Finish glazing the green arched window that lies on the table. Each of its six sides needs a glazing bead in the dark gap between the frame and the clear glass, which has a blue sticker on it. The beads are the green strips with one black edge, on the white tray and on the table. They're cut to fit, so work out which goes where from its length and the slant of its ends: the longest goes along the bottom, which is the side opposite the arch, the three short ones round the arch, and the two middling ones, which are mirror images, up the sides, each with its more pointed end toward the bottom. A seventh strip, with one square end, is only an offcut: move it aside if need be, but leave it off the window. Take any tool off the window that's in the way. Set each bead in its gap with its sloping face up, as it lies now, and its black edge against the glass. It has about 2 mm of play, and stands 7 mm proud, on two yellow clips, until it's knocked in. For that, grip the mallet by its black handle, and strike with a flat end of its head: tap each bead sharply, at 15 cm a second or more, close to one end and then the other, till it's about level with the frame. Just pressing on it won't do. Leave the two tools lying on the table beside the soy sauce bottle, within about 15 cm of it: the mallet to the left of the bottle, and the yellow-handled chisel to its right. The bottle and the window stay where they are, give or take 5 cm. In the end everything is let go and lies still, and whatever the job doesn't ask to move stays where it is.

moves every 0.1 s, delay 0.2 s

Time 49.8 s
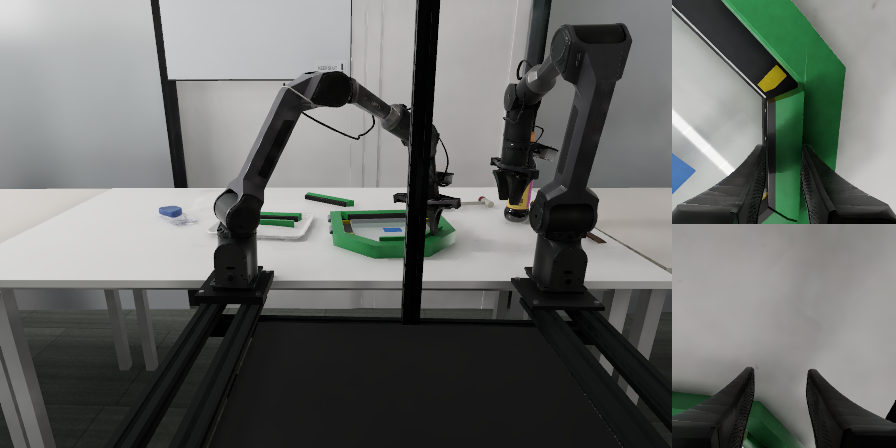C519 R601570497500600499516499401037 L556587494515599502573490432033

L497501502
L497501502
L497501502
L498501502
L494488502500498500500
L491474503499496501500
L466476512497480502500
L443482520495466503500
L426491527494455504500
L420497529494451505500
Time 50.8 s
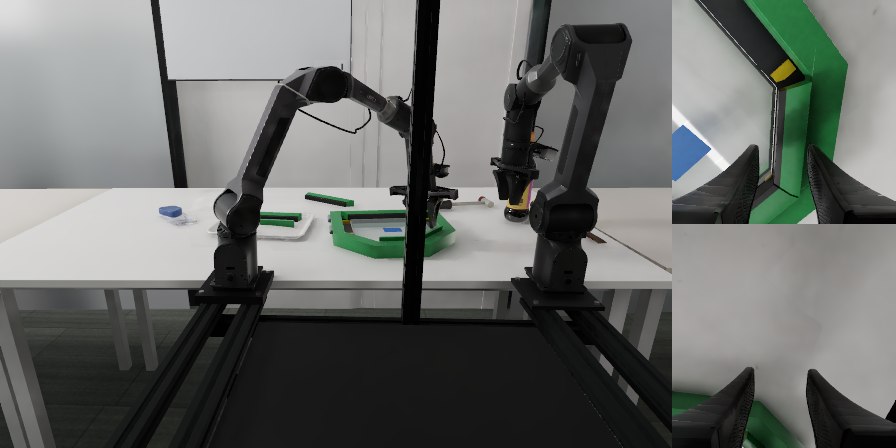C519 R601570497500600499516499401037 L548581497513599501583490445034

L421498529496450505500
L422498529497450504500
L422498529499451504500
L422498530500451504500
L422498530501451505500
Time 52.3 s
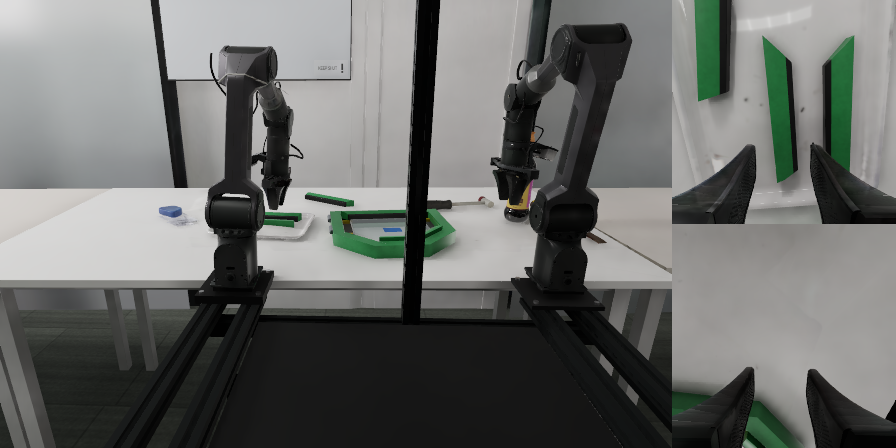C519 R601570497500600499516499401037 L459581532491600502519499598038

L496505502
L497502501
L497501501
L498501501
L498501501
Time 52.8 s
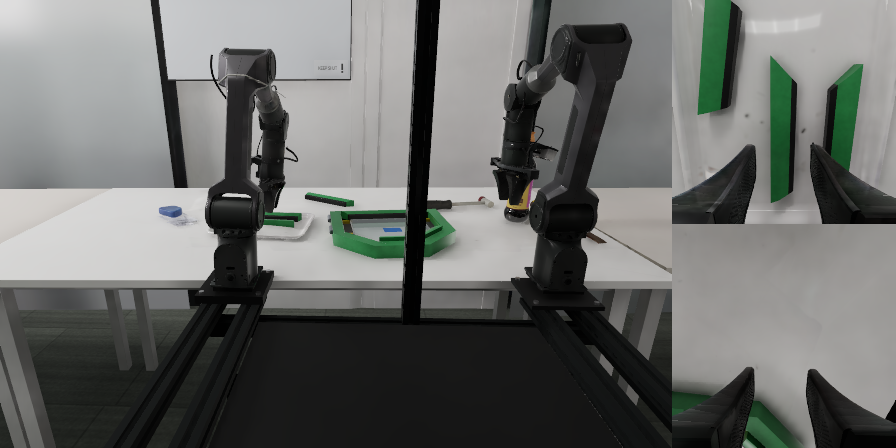C519 R601570497500600499516499401037 L458583532490599501516500599038

hold
hold
hold
hold
L499512500
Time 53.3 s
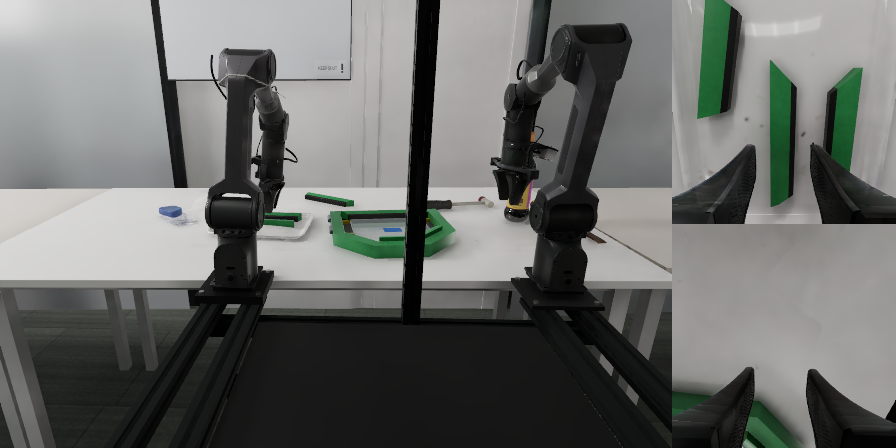C519 R601570497500600499516499401037 L457583532489599501516500599038

L498524500500500499500
L498528499
L498526498
L499515498
L499507498
L499502497
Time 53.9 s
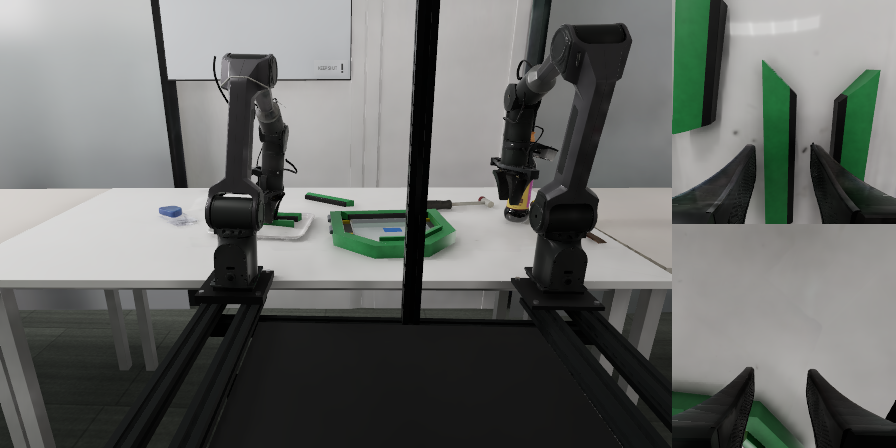C519 R601570497500600499516499401037 L457592533490599502516500599038

L499502497
L500501497
hold
hold
hold
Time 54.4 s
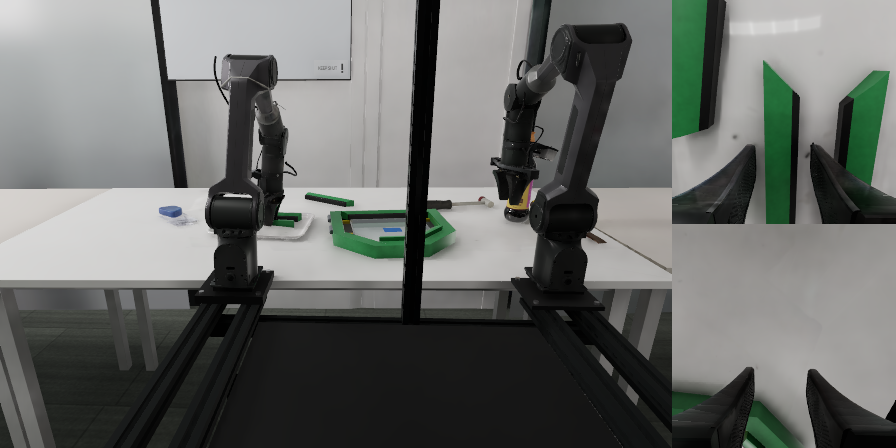C519 R601570497500600499516499401037 L457592532490599502516500599038

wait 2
L500500500500500500471
L500500500500500500471
L500500500500500500484
L500500501500500500489
L500500500500500500489
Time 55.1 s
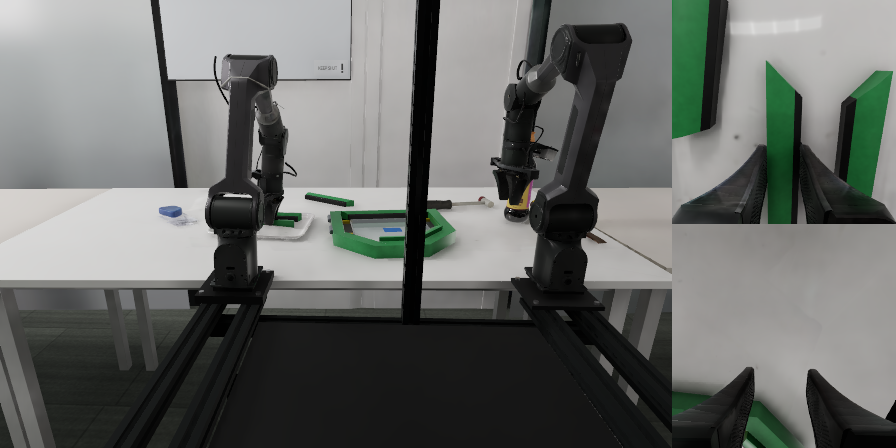C519 R601570497500600499516499401037 L457592532490599501516500599022

L500500500500500500489
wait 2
L500487501
L500474500
L511460498500506500490
L521451495500513500490
L545462488499527502490
L566475481498538503490
L577486477497545504490
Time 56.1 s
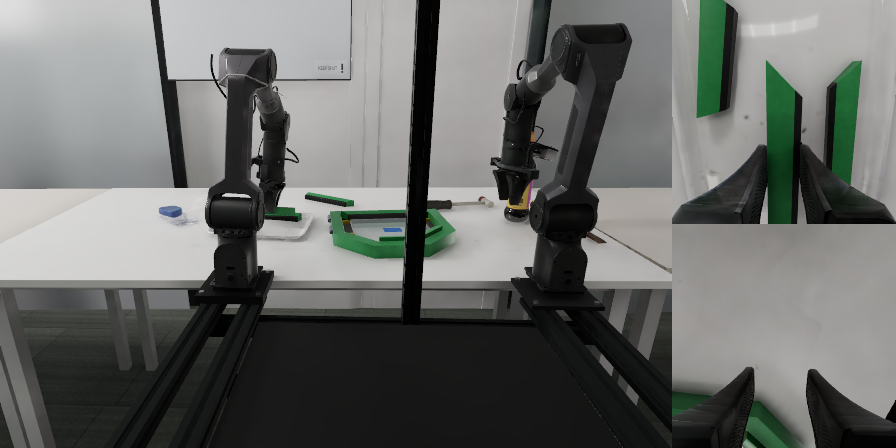C519 R601570497500600499516499401037 L462580531489599503526500597022

L578491474497547504490
L576495474497547505490
L576496475497547506490
L575498477497546506490
L574502477497545507490
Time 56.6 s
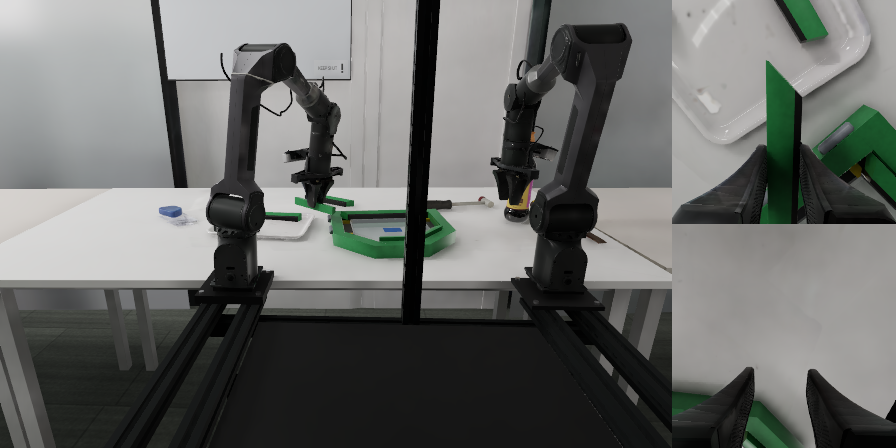C519 R601570497500600499516499401037 L494577520488599506578505563022

L552512483497533506490
L532521490497522505490
L513523496498511504490
L505519501500505502490
L504510502501503500490
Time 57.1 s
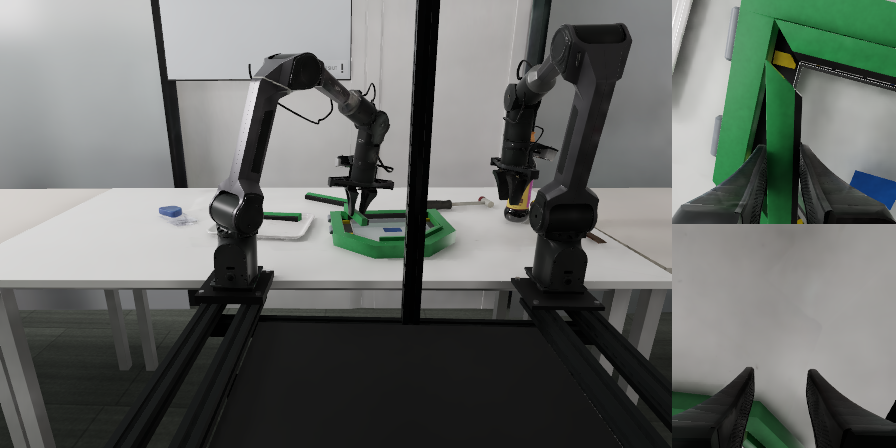C519 R601570497500600499516499401037 L513584512483598506596515525022

L503504501
L502501500
hold
hold
hold
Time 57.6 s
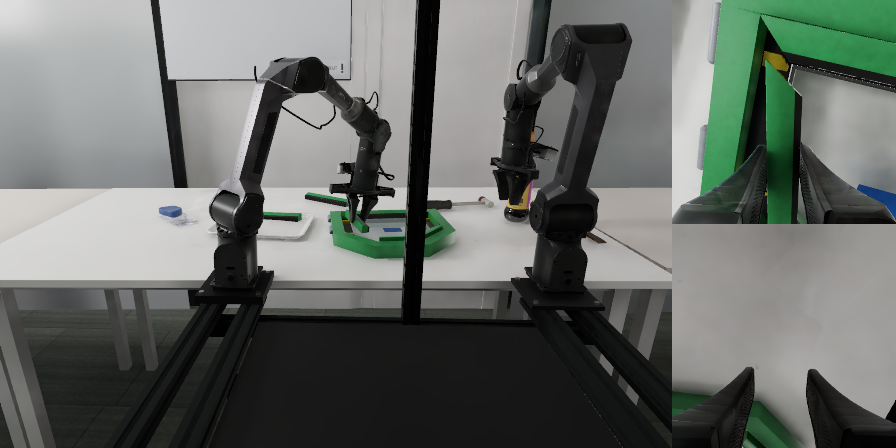C519 R601570497500600499516499401037 L514586513484598507596513524022

hold
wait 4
L498502500499502501490
L495504500498503502490
L493505500498503502490
L491505501498503503490
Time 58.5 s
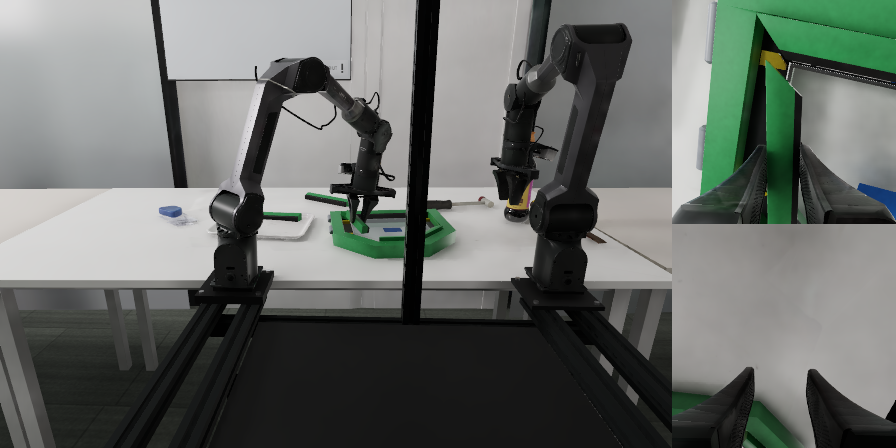C519 R601570497500600499516499401037 L514586513484598507597515521022

L490504501498502503490
L492502504499503501490
L492500506500504500490
L493499508501504499490
L491500508501504499490
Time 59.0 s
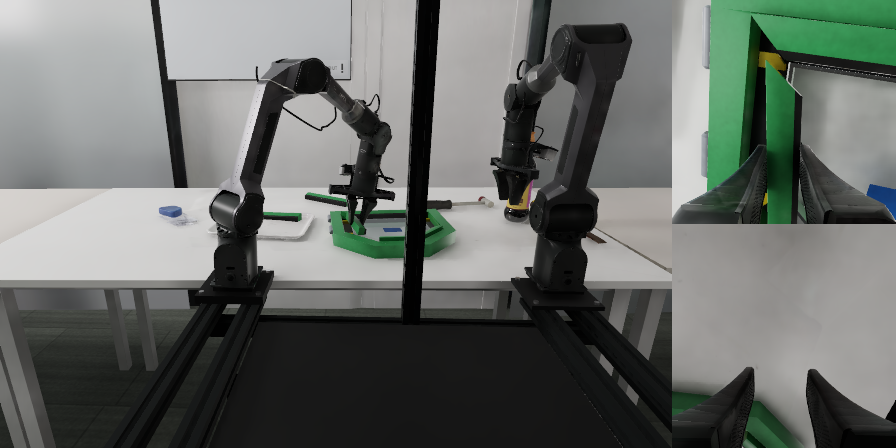C519 R601570497500600499516499401037 L513587513482598507598516515021

L490500508500504499490
L491500506500503500490
L490501506500504500490
L490501506500504500490
L491501506
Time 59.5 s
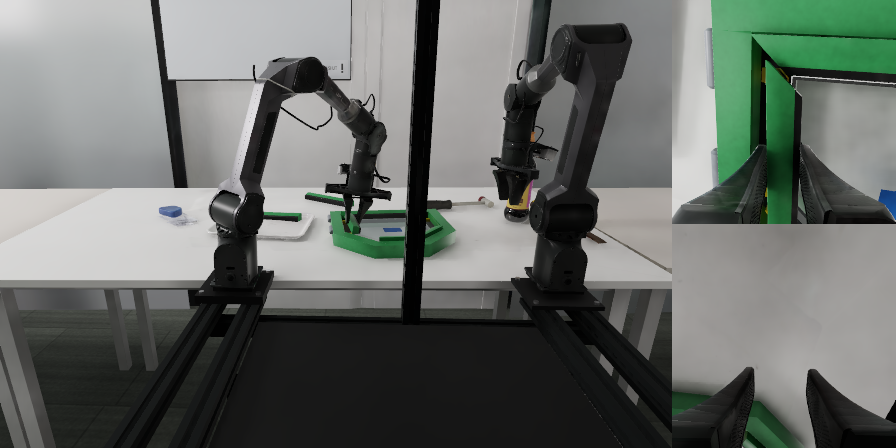C519 R601570497500600499516499401037 L511587515484598509598516508021

L490502506500503500490
L489502507500504501490
L490502506500503501490
L490502504
L490502503
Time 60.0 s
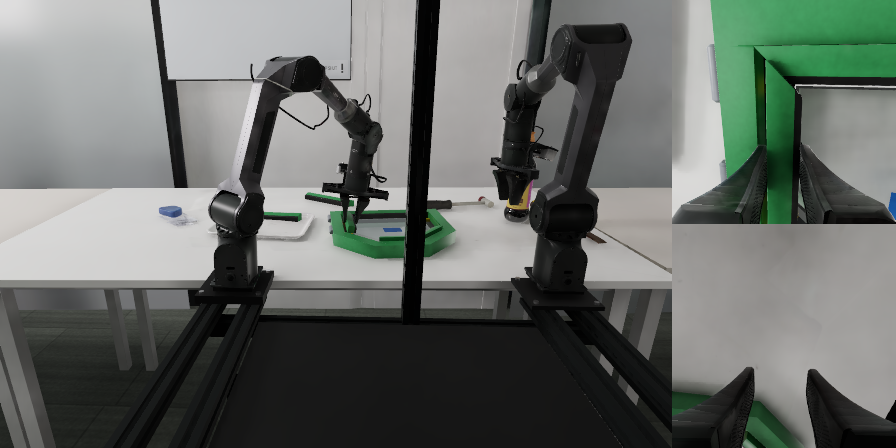C519 R601570497500600499516499401037 L509587517485598510599515501021

L493503501
L496503500500497500490
L497503500500497500490
L497503500
L497503500
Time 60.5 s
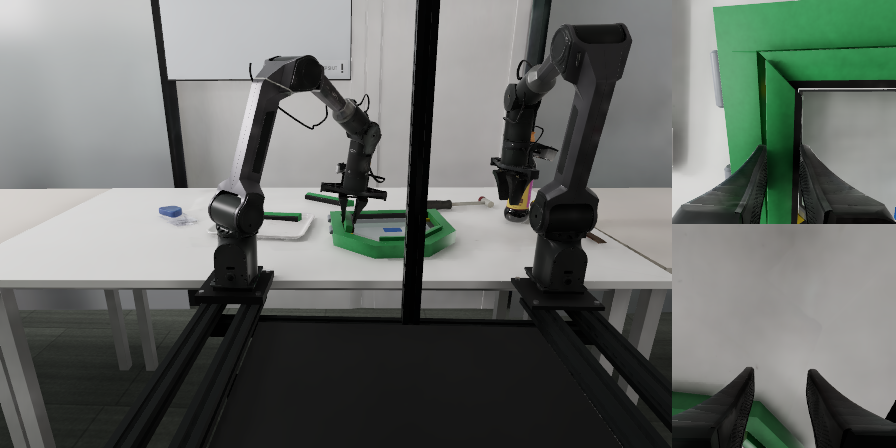C519 R601570497500600499516499401037 L509587517485598510599515500021

L497502500
L497502500
L497502500
L498501500
L498501500
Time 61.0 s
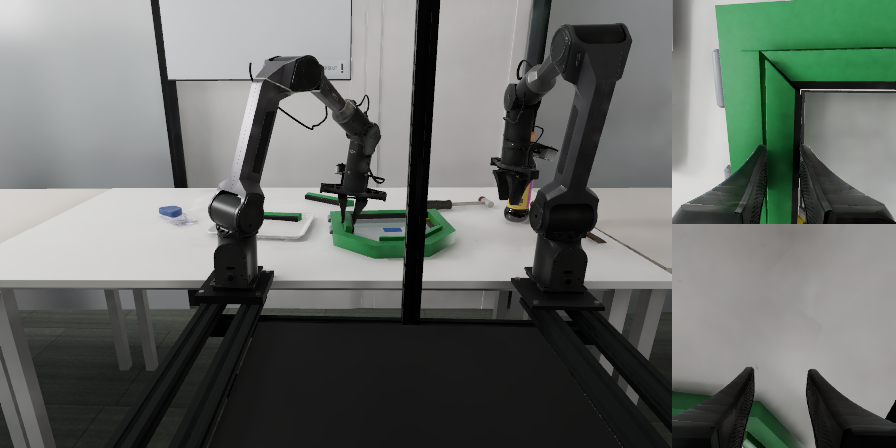C519 R601570497500600499516499401037 L509588517485598510599515502021

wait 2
L499500500499498500490
hold
L500500501500498500514
L500500500500499501514
L500499500500499500510
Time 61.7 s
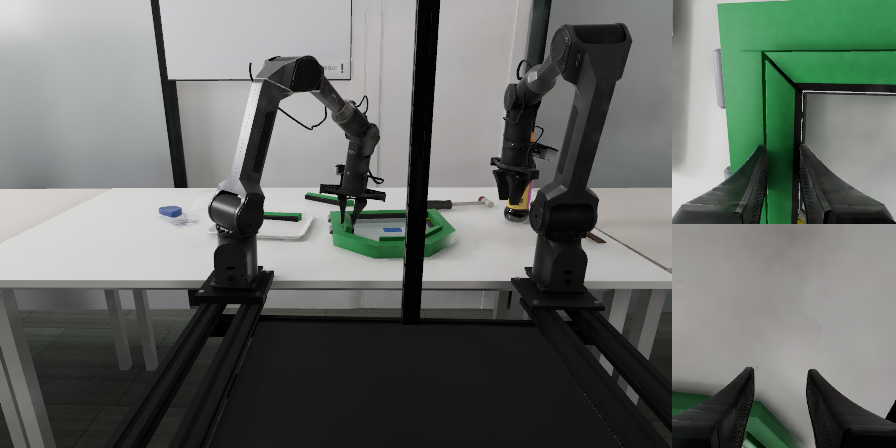C519 R601570497500600499516499401037 L508588517485598510599515503024

hold
hold
hold
hold
L502499501
L499486502500504501500
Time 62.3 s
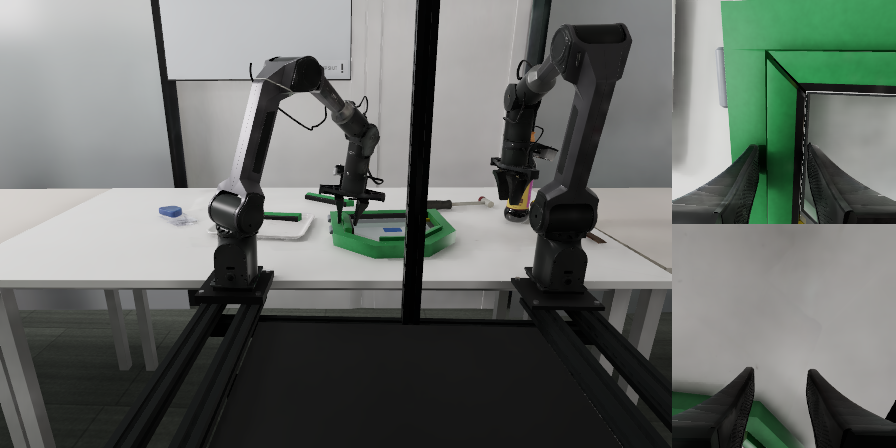C519 R601570497500600499516499401037 L508588517485598509599515504034

L496473503499507501500
L479475511496524506500
L463481520493539509500
L451491525490549512500
L447495527489553513500
L448495528487555513500
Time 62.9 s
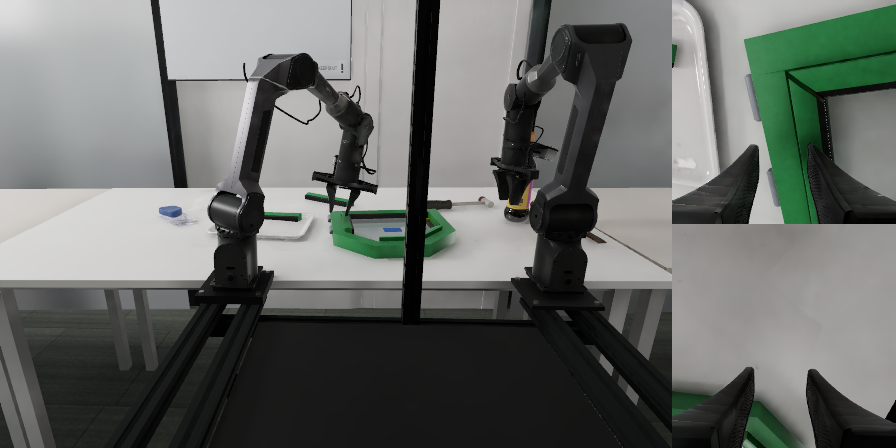C519 R601570497500600499516499401038 L499582523479598508593522471034

L448496528486555513500
L448498528484555513505
L447500527483554513505
L448500526482552513500
L450499525481551513500
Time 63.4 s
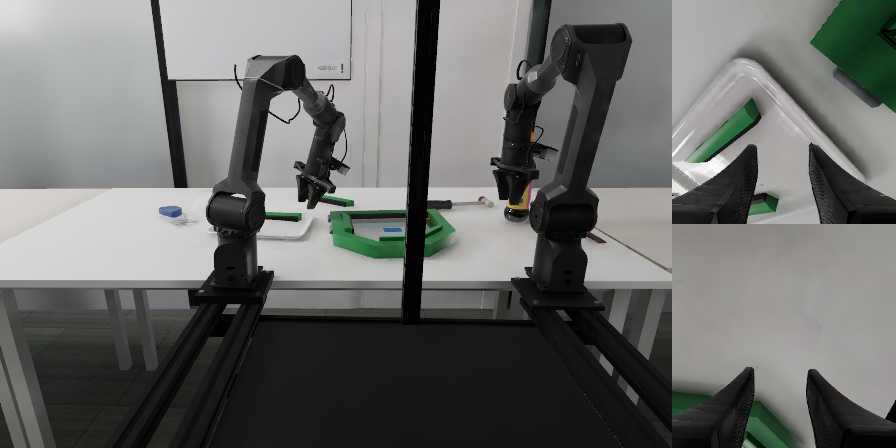C519 R601570497500600499516499401038 L477581535470595508544522413038

L459500521483543511500
L466501517485535509500
L479505510490522505500
L488509505494513503500
L495508502497507501500
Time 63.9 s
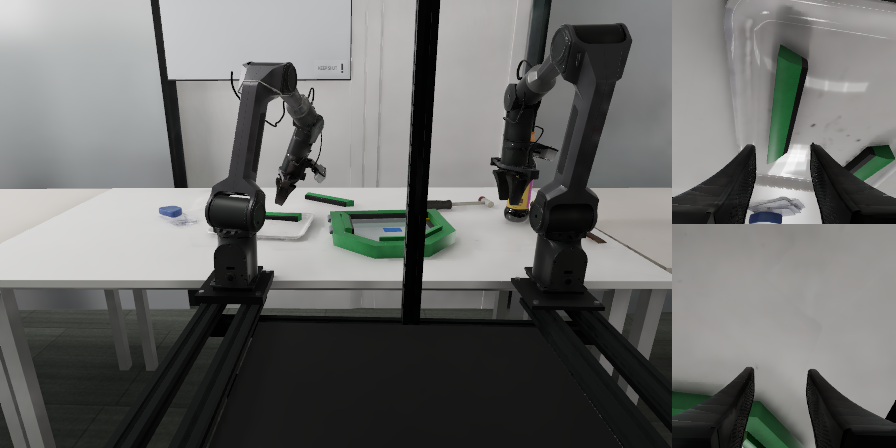C519 R601570497500600499516499401038 L461581544462592508489504401038

L499506502499504501500
L500504501
L500503501
L500502501
L500502500
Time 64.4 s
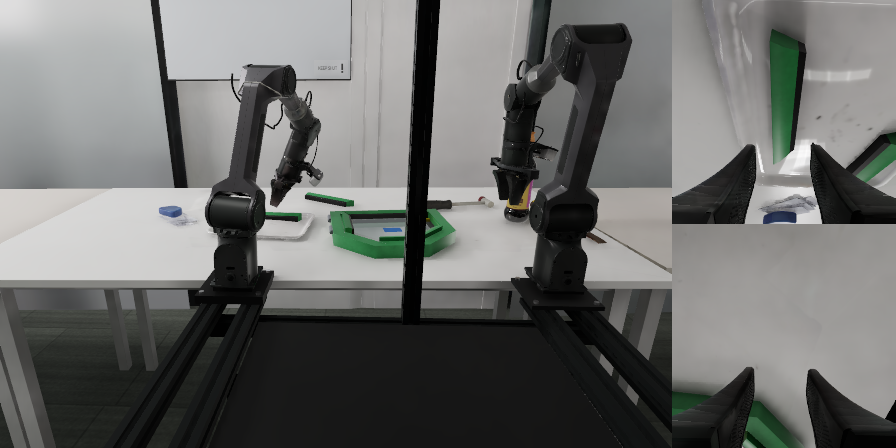C519 R601570497500600499516499401038 L460582544461592507485501401038

L501502500
hold
hold
hold
hold
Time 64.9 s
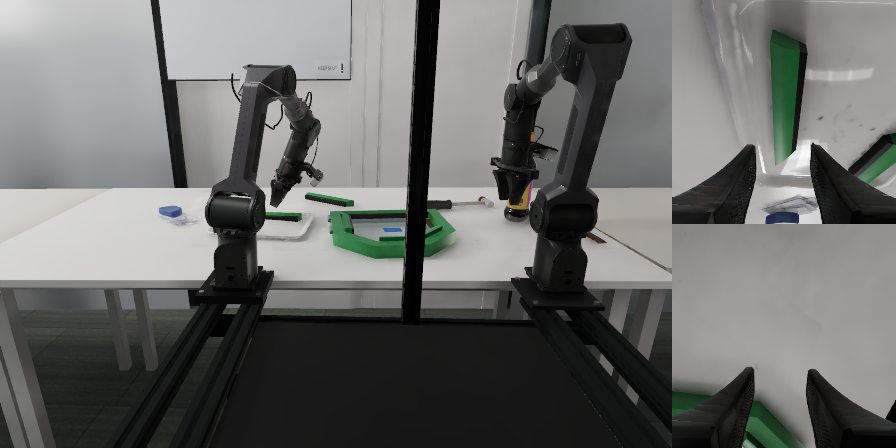C519 R601570497500600499516499401038 L460583544461592507484501401038

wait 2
L500512499
L499524499
L499527499
L500524500
L501513501
L500505501
hold
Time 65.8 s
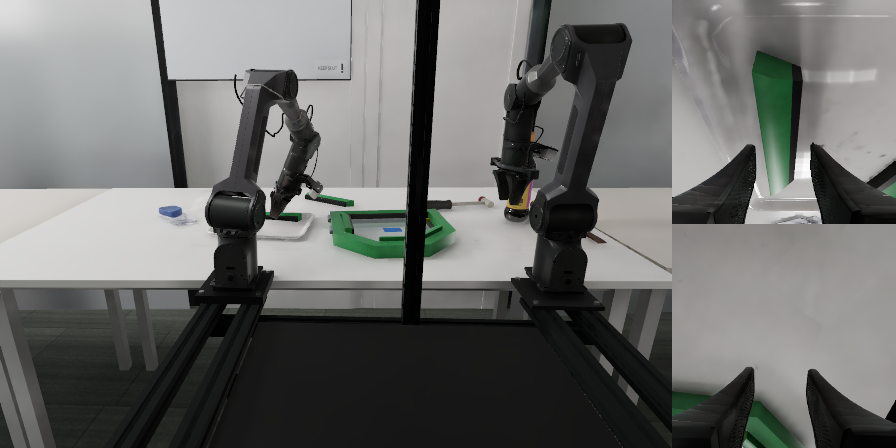C519 R601570497500600499516499401038 L459592544461592507483500402038

hold
hold
hold
L500500500500499500471
L500500500500500500471
L500500500500500500484
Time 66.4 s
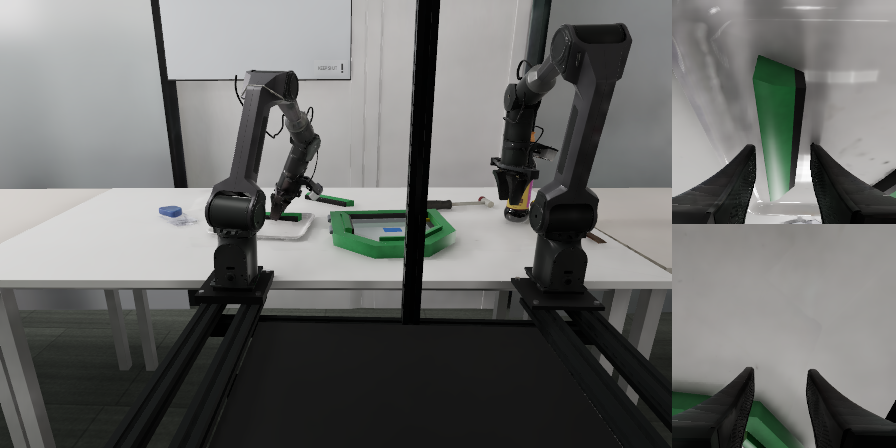C519 R601570497500600499516499401038 L460592544461592507483501401026

L500500500500500500489
L500500500500500500489
L500500500500500500489
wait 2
L500486500
L500473500501500500490
L513459497501504498490
L527449496501509496490
L553458491500518494490
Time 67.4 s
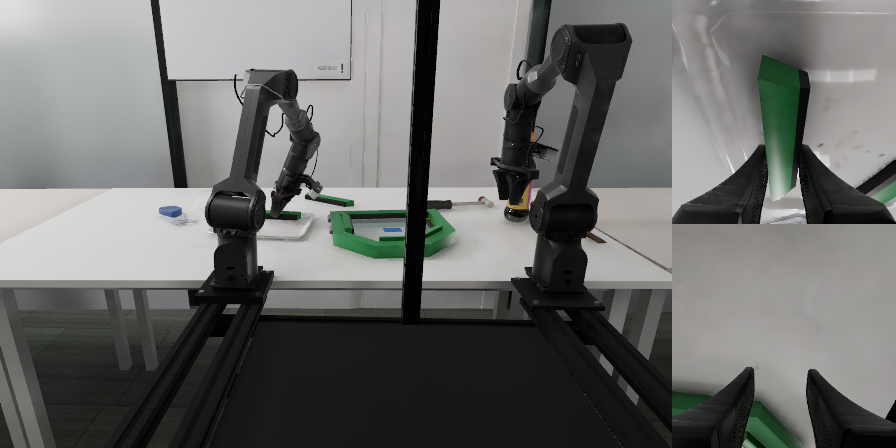C519 R601570497500600499516499401038 L459587544460591508483501401021

L572471487498525492490
L583482483498529492490
L586486482498531492490
L586486483500531492490
L586487484501531492490
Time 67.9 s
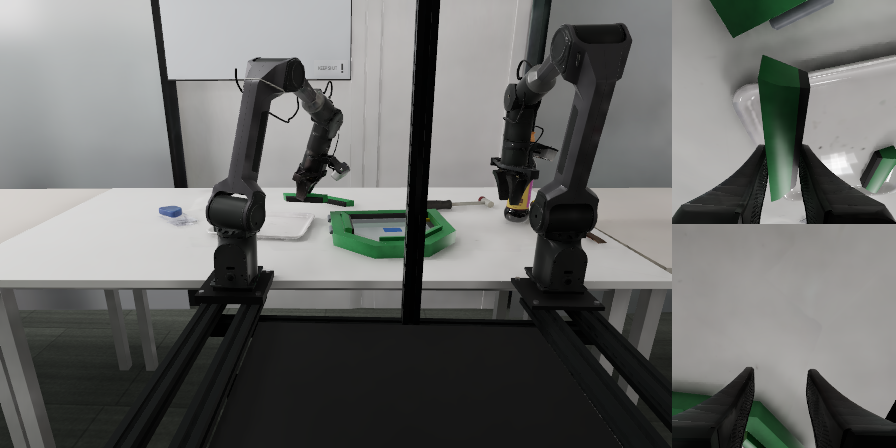C519 R601570497500600499516499401038 L485577538472594517453502412021

L587488485503531492490
L587490485504532493490
L588495485505532494490
L588498484505532495490
L588499484506532496490
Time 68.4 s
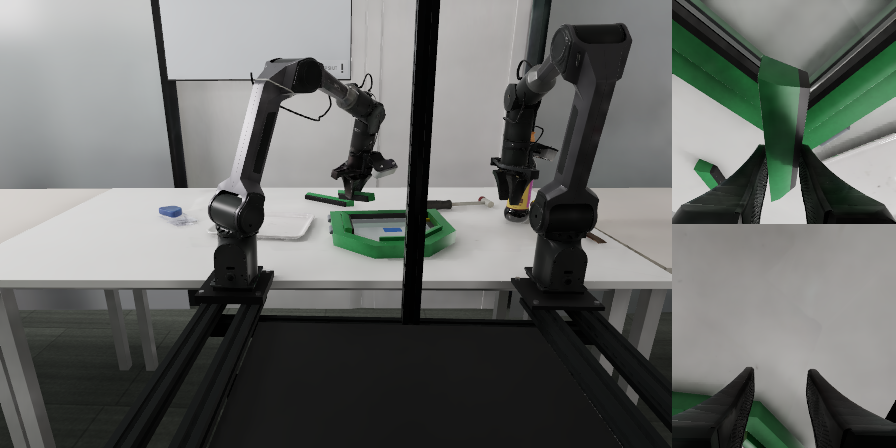C519 R601570497500600499516499401038 L519574531489595528420508440021

L587499484507532497490
L586501484509531497490
L585501485510531498490
L567507489509524498490
L550512492508518499490
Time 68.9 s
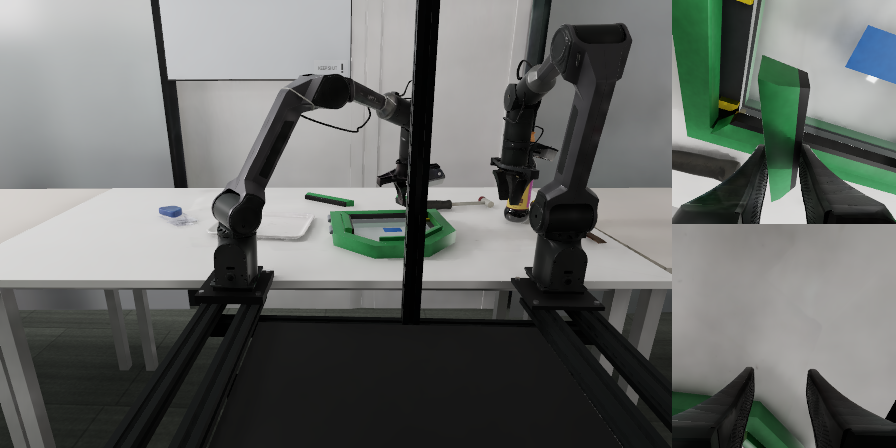C519 R601570497500600499516499401038 L553578523506593536403514479022

L528513497505510499490
L515511500503506499490
L508503502502503498490
L506497501502502498490
L504496501
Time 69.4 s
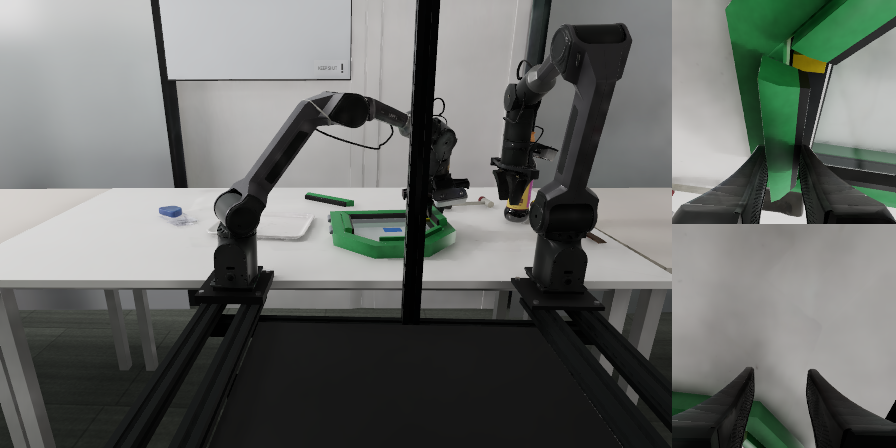C519 R601570497500600499516499401038 L565585521512591539401515495022

L503496500
L503496500
L503496499
L503496499
L502497499
L502497499
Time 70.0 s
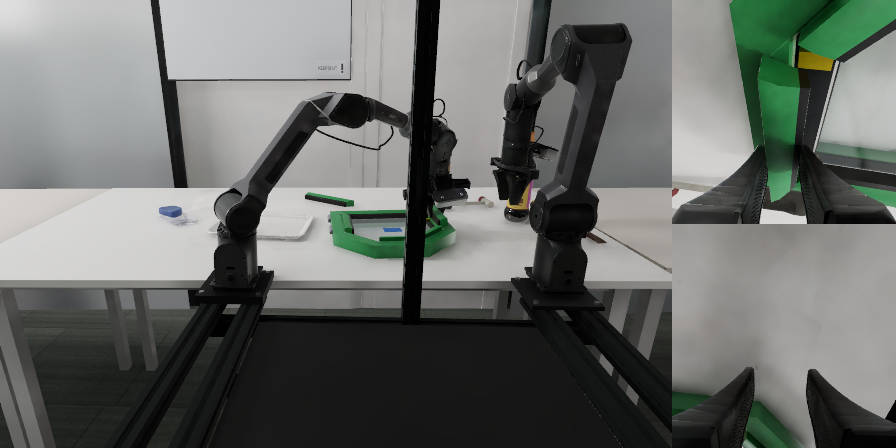C519 R601570497500600499516499401038 L565584521512591540401515496022

L501497500
L501497500
L500498500
L500498500
L500498500
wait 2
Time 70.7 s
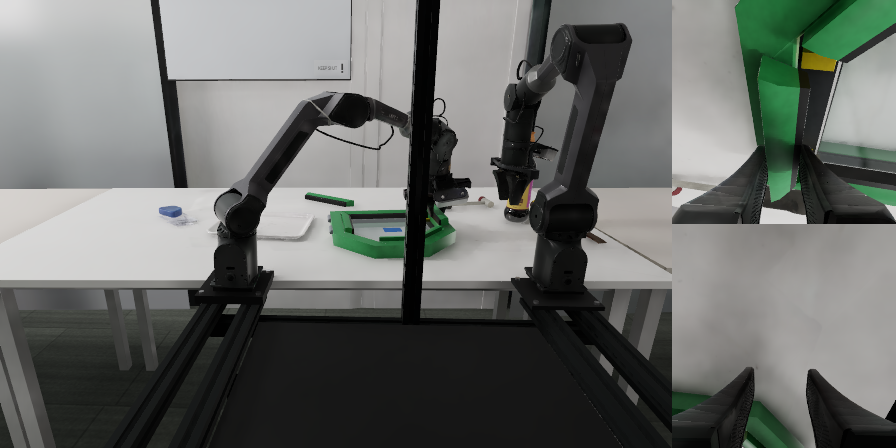C519 R601570497500600499516499401038 L566584521513591540401516496022

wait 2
L498502500
L495503500500501501490
L493504500499501502490
L494503501
L493502502
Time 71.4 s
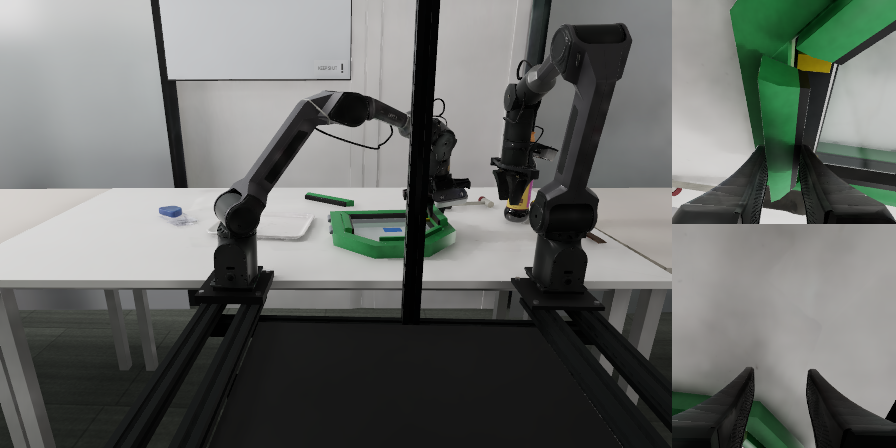C519 R601570497500600499516499401038 L565584520513591540401515497022

L491501503500498500490
L491501503
L492501501
L493501499
L495501500
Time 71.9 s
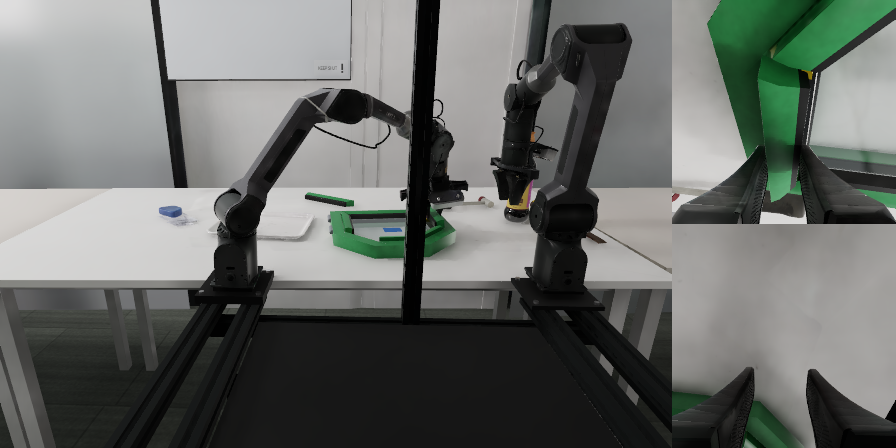C519 R601570497500600499516499401038 L563585519512591540401514499022

L496500502
L497500503
L497500503
L498500503
L498500504
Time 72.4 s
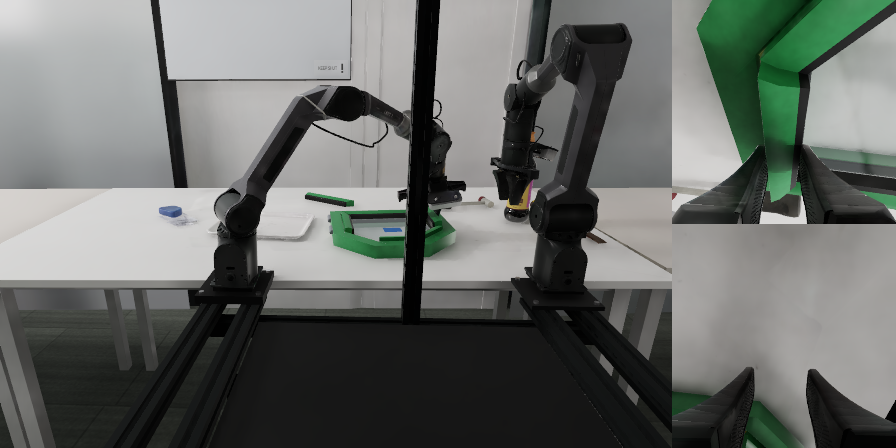C519 R601570497500600499516499401038 L562585519512591540401514498022

L498501503
L499500502
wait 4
L499503501
L497505503499499499490
L496507504
L495508504499499499490
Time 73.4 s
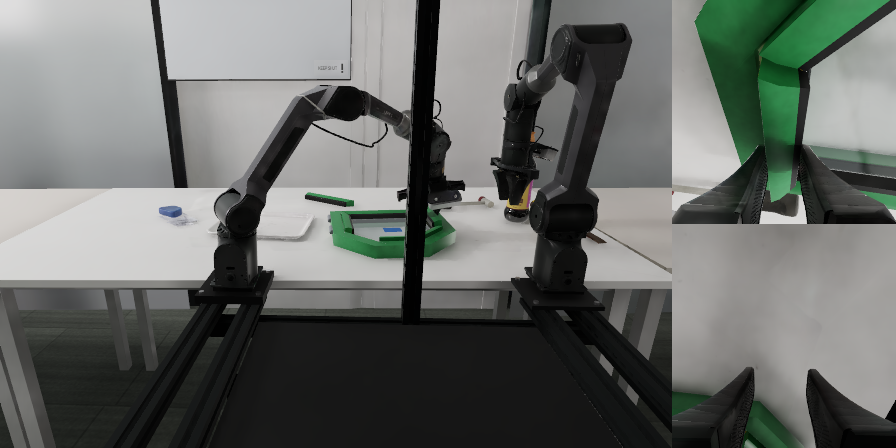C519 R601570497500600499516499401038 L561585520512591540401515497022

L496507502
L497508500
L497510499498498502490
L496510499498498502490
L499510498498499503490
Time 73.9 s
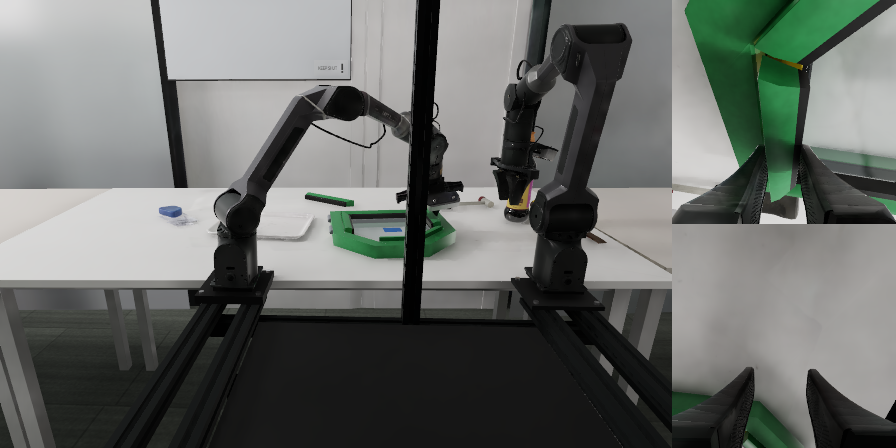C519 R601570497500600499516499401038 L561586521514590540401517497022

L502510497498500503490
L502507497499500502490
L502505498499500500490
L501504498
L501505498
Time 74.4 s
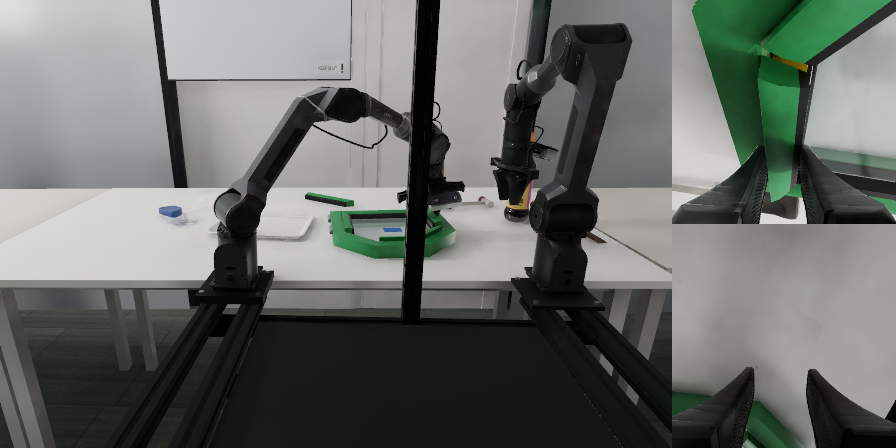C519 R601570497500600499516499401038 L562586521513591540401516496022

L501505498
L501505498
L501505498
L501505498
L501505498
L501504499
L501504499
L500504499
L500503499
L498503497500501500490
L496503495
L497503496
L498503497
L499498499
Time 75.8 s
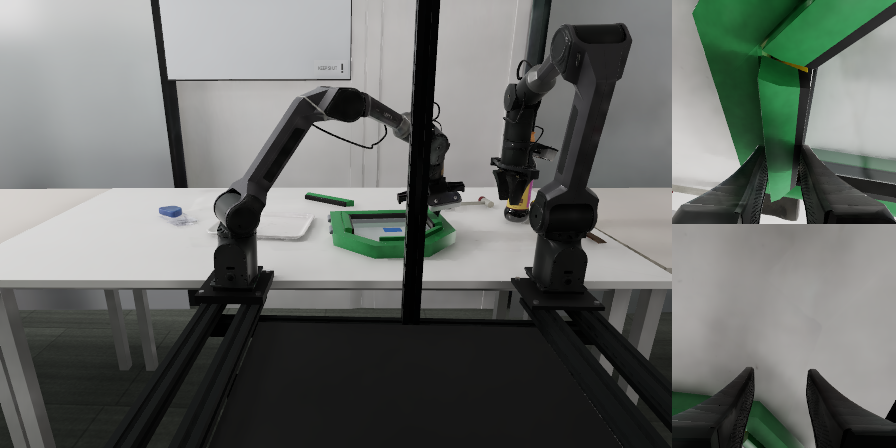C519 R601570497500600499516499401038 L562588520513591540401516496022

L499498499
L499498499
L499498499
L499499499
L499499499
L500498499
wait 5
L499499499499500500514
L499499499499500500514
L500499499499500500510
hold
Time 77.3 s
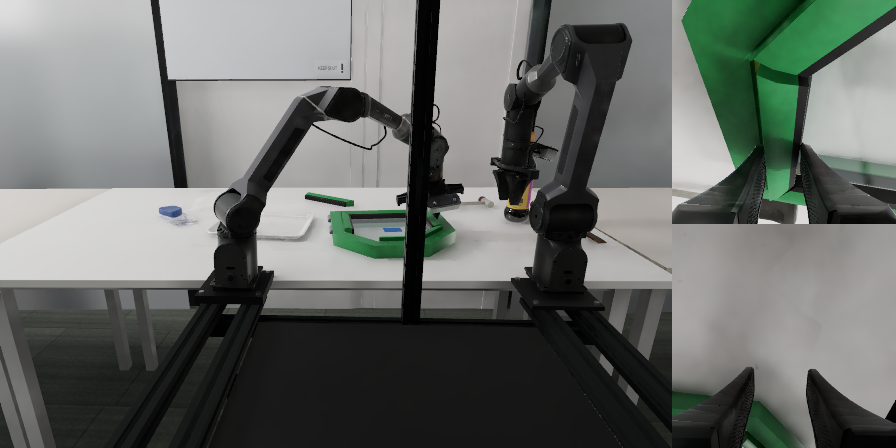C519 R601570497500600499516499401038 L561588520513591540401516496033

hold
hold
hold
hold
L497486501500497499500
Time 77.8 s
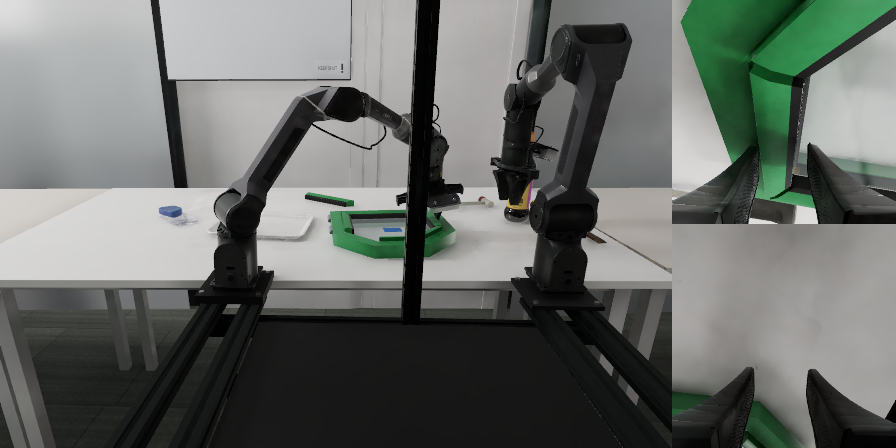C519 R601570497500600499516499401038 L561588520513591539401516496034

L494474501499495498500
L477475502495479491500
L461481502492465486500
L447492503489453482500
L443500503488448481500
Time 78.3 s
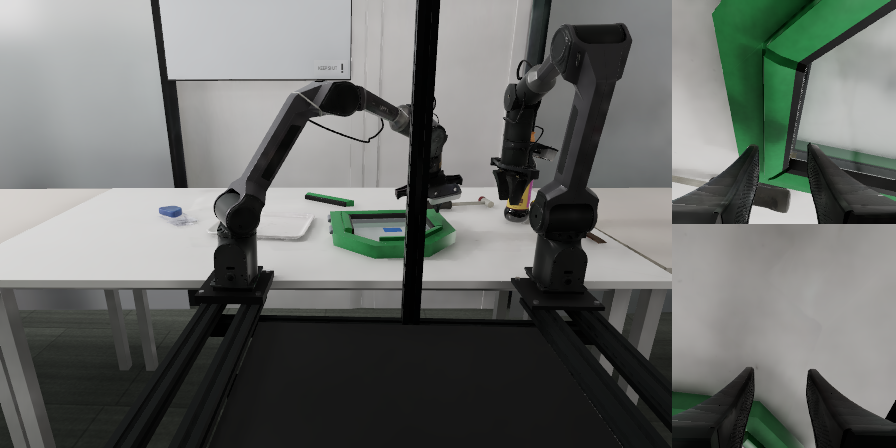C519 R601570497500600499516499401038 L556581519513592537405522479034

L445501503488447481500
L447500502488447481500
L448499502489447481500
L447500502489447482500
L447500502489446483500
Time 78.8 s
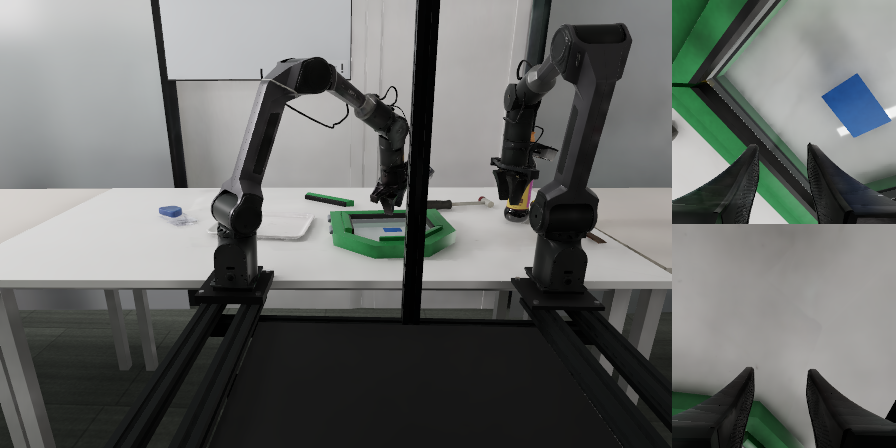C519 R601570497500600499516499401038 L533580519510595530450531419034

L447500501489446484500
L447500501490446485500
L447500501490446486500
L447501501491445487500
L446501501491445488500
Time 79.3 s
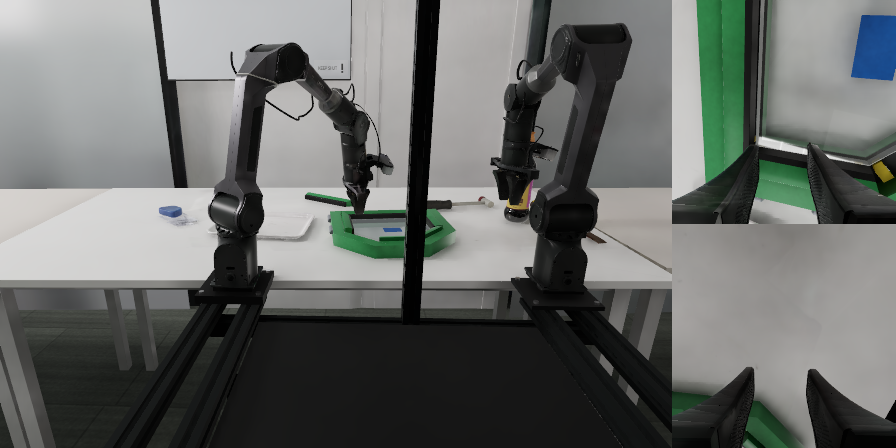C519 R601570497500600499516499401038 L511580520509597522525519405034

L446501501491445489500
L446501500491445489500
L445501499490445490500
L445502497489445491500
L444502496489445493505
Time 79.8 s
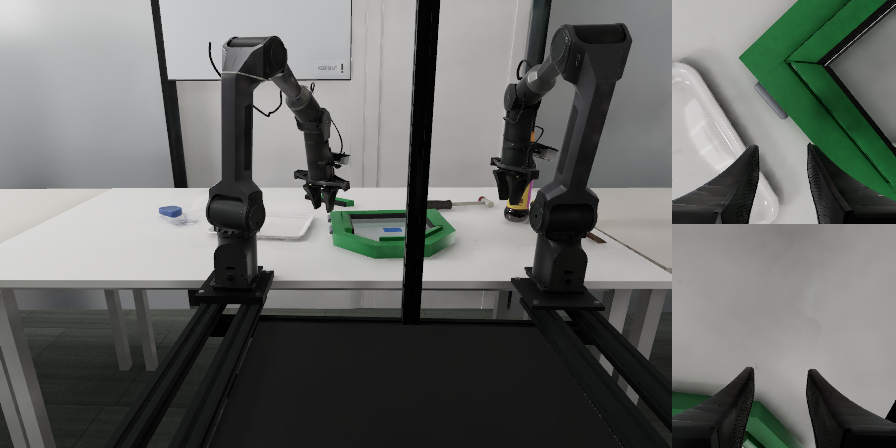C519 R601570497500600499516499401038 L489580521508598516586501449034

L445502496489444494505
L445502496490444495500
L445502496490444495500
L445502496490444496500
L445502496490444496500
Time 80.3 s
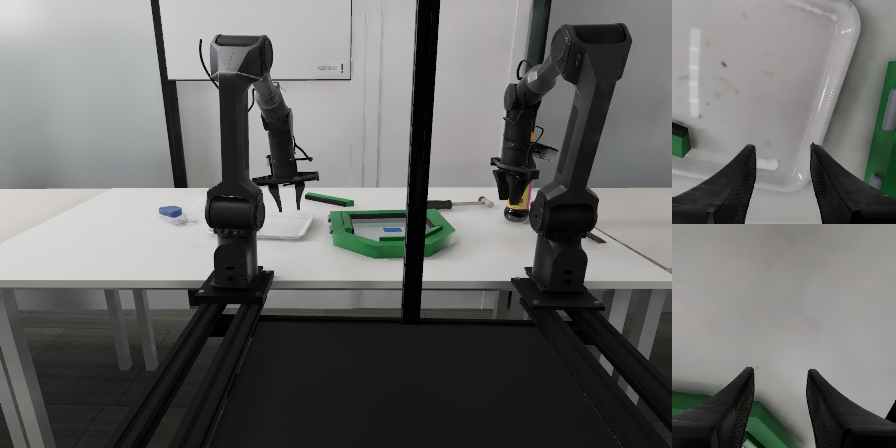C519 R601570497500600499516499401038 L467580522506599510597491524038

L446502497491445497500
L446503498491445498500
L454503498492453499500
L462504497493461500500
L475508497495476501500
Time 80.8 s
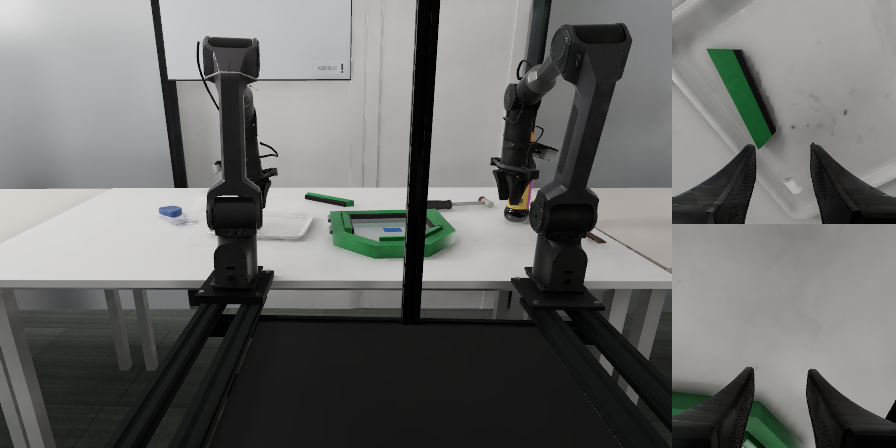C519 R601570497500600499516499401038 L446580523506600503553495585038

L484512497496486501500
L491510497497494501500
L493507499498497501500
L495504499
L495503499
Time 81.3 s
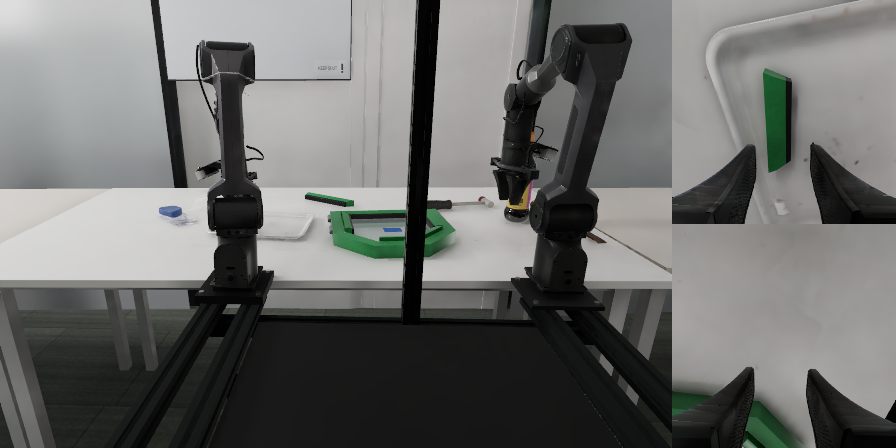C519 R601570497500600499516499401038 L441583522506600499534499594038

L495502499
L495502499
L496502500
L497501500
hold
